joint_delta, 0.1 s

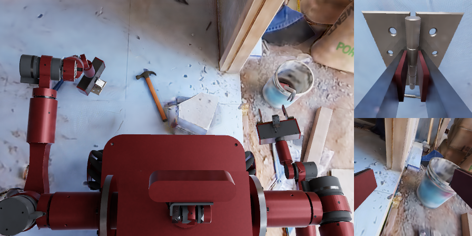R joints 72 -68 -84 -117 16 32 -8, 389 -416 261, 93 1 -37, 11 -96 25, 92. L joints -8 91 103 -71 -22 -26 -43, 566 370 83, 6 6 -100, -89 46 -3, 11. Camera 21 61 1479, 26 -6 -96, -1 -100 6

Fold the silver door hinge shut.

R498498498502498496500500 L483442474493439440441489
